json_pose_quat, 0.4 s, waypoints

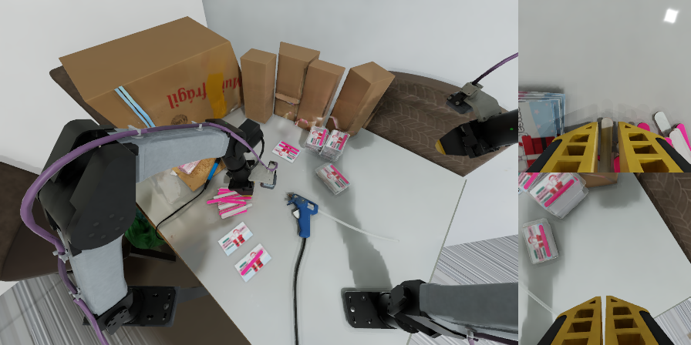R 331 -424 219, 36 14 -92, 34 -94 -1, 0. L 312 32 14, -12 -25 -96, -99 12 9, 13. Camera 61 -2 547, 51 1 -86, 1 -100 0
{"right": {"position": [0.331, -0.424, 0.219], "rotation": [0.039, -0.965, -0.168, -0.195], "gripper": 0.000}, "left": {"position": [0.312, 0.032, 0.014], "rotation": [0.126, 0.661, -0.737, 0.053], "gripper": 0.013}}

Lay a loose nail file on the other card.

{"right": {"rotation": [0.039, -0.966, -0.168, -0.194]}, "left": {"position": [0.313, 0.031, 0.016], "rotation": [0.128, 0.664, -0.734, 0.057], "gripper": 0.000}}
